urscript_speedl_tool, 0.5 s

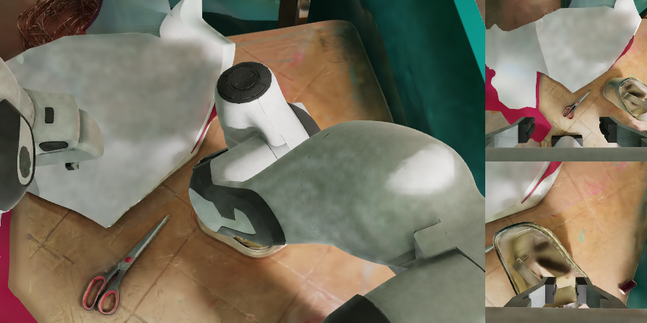R 36 889 331, 12 99 -7, 93 -9 36, 22. L -284 735 287, -1 100 -1, 99 1 13, 78. Camera 1053, 0 93 37, 100 0 0

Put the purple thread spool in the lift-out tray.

speedl(in_tool([-0.062, 0.127, 0.019, -0.14, -0.26, -0.35]), a=5) # right
rq_move(99) # right
speedl(in_tool([0.000, 0.000, 0.000, 0.00, 0.00, 0.00]), a=5) # left
rq_move(0) # left
